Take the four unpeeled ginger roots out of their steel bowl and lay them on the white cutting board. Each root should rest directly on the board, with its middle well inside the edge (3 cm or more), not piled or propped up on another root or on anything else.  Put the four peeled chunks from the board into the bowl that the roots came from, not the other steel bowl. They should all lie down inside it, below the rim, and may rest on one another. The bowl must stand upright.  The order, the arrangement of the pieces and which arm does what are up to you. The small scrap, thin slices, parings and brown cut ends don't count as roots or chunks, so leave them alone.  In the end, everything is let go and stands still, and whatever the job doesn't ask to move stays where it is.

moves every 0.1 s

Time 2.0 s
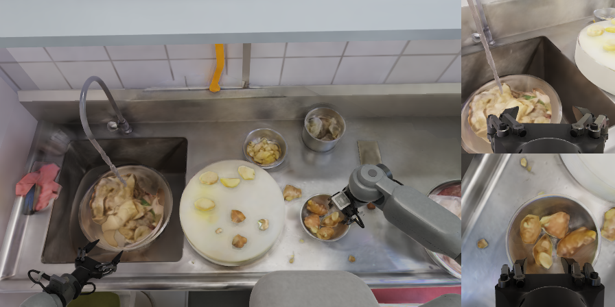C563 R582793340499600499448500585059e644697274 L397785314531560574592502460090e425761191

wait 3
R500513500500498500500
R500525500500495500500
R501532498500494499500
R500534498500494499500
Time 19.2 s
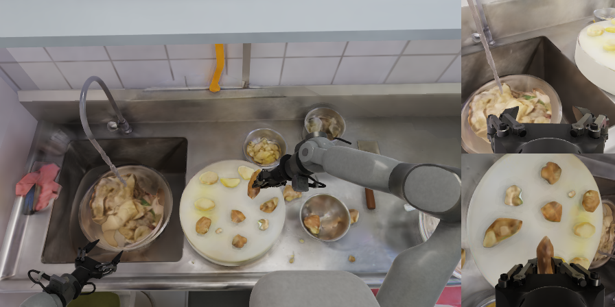C563 R511778359452587505413452497024e593647305 L397785314531560574592502460090e425761191

R483544495493520503490e496526521
R496537495495512501490e505526516
R497526493496504501490
R498512500
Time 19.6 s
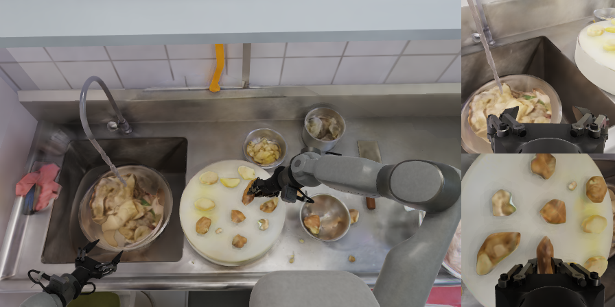C563 R509790358451587507414451513024e592654311 L397785314531560574592502460090e425761191

R499504501
R500502500
R500502500
R500502500
R500502499
R500502499
R500502499
R500502499
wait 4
R500502499500500500540
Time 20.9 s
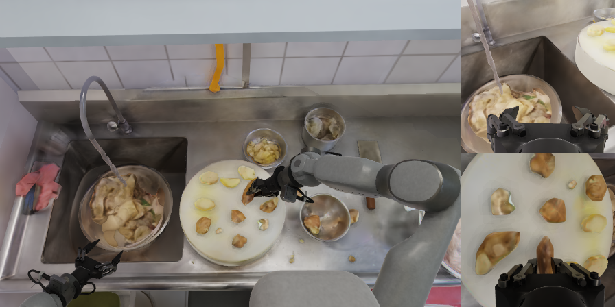C563 R509790358451587507414450513027e592654311 L397785314531560574592502460090e425761191

R500501499500500500540
R505488496500499500540
R511474495501498500523
R523466495505486498510
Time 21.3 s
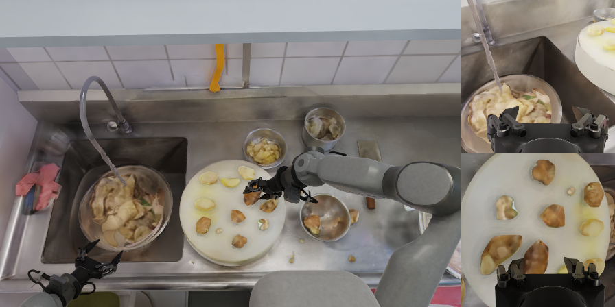C563 R512785355451587504413451507070e595652308 L397785314531560574592502460090e425761191

R532466493508475496500
R541477495509473496500e534497478
R545487495509473497500e536506481
R545498494508473498500
